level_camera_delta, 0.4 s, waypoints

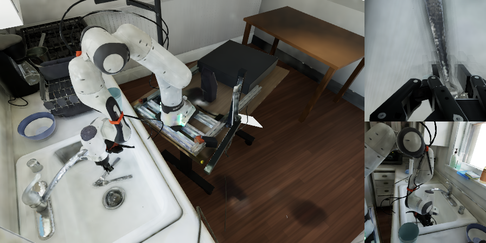R -409 1027 577, -5 100 5, 77 7 -64, 32. Camera 864, 0 74 67, 100 0 0

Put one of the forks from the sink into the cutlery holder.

R494516494500501501499
